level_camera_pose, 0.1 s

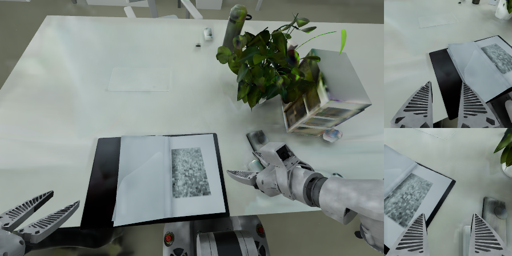R 202 533 149, -27 85 45, 83 -3 56, 106. L -314 480 27, 18 78 59, 96 0 -30, 69. Camera 627, 5 88 47, 100 -6 0
R551633287473585545583497556106 L421620257518578559596500470069

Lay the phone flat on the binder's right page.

R559633293478587544588498548108 L422620257518578559596500470070
